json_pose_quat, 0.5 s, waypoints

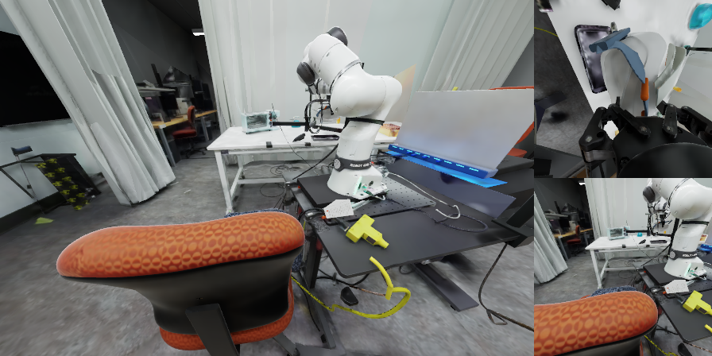R 755 -360 228, 40 -37 -84, 83 -23 50, 78. Camera -469 408 364, 87 -14 -48, -19 -98 -5
{"arm": {"position": [0.755, -0.360, 0.228], "rotation": [0.279, 0.783, 0.553, 0.058], "gripper": 0.078}}

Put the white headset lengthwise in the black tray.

{"arm": {"position": [0.752, -0.351, 0.199], "rotation": [0.290, 0.790, 0.538, 0.054], "gripper": 0.038}}
